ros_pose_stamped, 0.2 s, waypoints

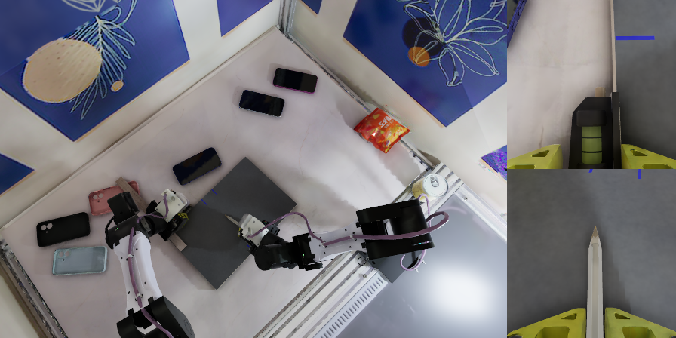R 302 0 29, 81 20 -55, 26 -97 2, 7. L 463 113 30, 3 -61 -80, -100 -7 2, 28. Camera 195 58 999, 22 -20 -96, -66 -75 0
right_pose: {position: {x: 0.3020, y: -0.0002, z: 0.0288}, orientation: {x: -0.873, y: -0.119, z: -0.470, w: 0.053}}
right_gripper: {position: 0.0071}
left_pose: {position: {x: 0.4631, y: 0.1128, z: 0.0301}, orientation: {x: 0.696, y: -0.643, z: 0.228, w: 0.225}}
left_gripper: {position: 0.0278}

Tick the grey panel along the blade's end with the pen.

right_pose: {position: {x: 0.3085, y: 0.0368, z: 0.0680}, orientation: {x: -0.909, y: -0.052, z: -0.399, w: 0.109}}
right_gripper: {position: 0.0000}
left_pose: {position: {x: 0.4711, y: 0.1135, z: 0.0343}, orientation: {x: 0.693, y: -0.640, z: 0.241, w: 0.227}}
left_gripper: {position: 0.0000}
